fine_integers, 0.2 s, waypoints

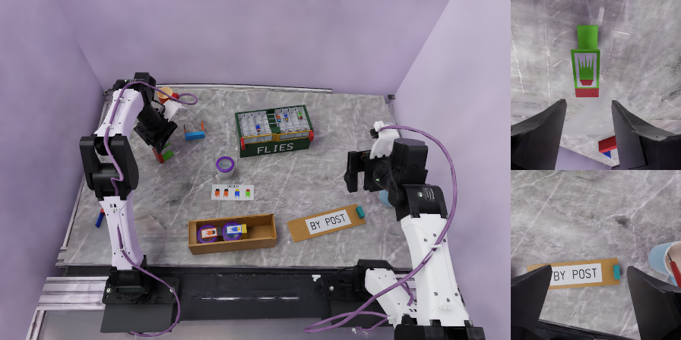R 251 -289 240, 75 14 -64, 18 -98 0, 84. L 440 316 96, 10 -12 -99, -68 -73 2, 50. Camera -164 16 965, 51 -3 -86, -1 -100 2
25083,-28934,23982,-27717,-2455,-12879,8442,43955,31566,9636,28434,-11184,2149,4986

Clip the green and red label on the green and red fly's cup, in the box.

25075,-28911,23987,-27712,-2465,-12876,8444,44114,31657,8147,28504,-11227,2418,4982
